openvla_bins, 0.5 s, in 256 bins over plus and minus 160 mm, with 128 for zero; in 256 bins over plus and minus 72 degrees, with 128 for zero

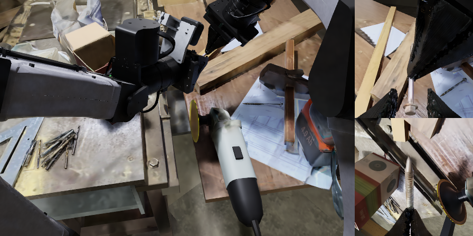R 71 -148 627, -44 48 76, 70 72 -5, 4. L 44 -125 614, 64 -36 68, 76 47 -46, 30. Camera 567, -6 -64 -77

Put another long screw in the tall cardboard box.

128 127 128 129 128 128 61 127 126 127 128 128 128 0
